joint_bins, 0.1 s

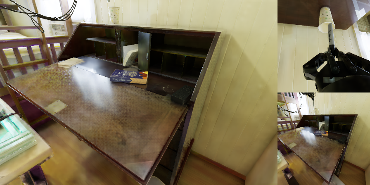R joints 4 11 2 -94 24 158 -24, 798 92 489, 79 24 -57, -25 97 7, 20. Camera 2 -688 289, 73 48 -48, 56 -83 2

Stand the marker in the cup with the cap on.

129 132 129 133 128 129 127 0
